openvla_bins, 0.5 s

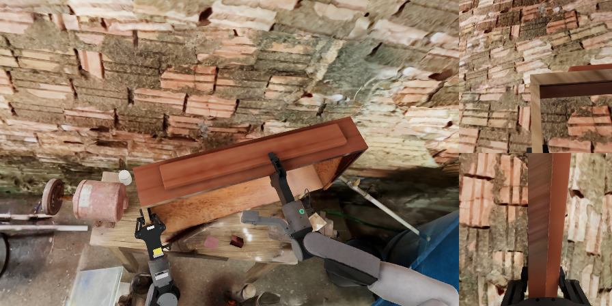R 120 22 952, -32 -86 39, 12 -45 -89, 39. L -245 171 953, -24 -97 -4, 93 -24 28, 14. Camera 1179, 13 -48 -87

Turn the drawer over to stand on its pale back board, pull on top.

129 128 127 128 128 128 0 129 127 127 129 128 129 0
